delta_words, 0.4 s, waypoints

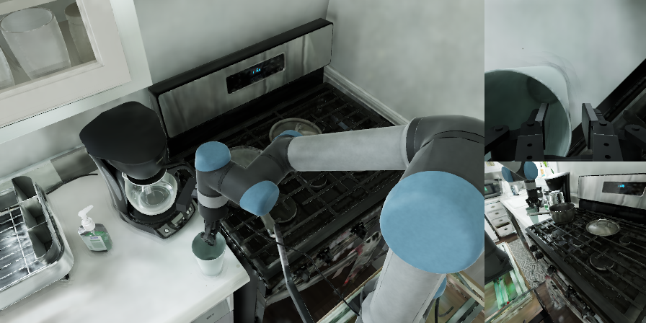R -71 878 502, -3 99 -11, 25 12 96, 28. Camera 991, 0 75 66, 100 0 0

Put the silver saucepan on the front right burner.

R right 2 up 49 away 6 tipaway 0 open 6
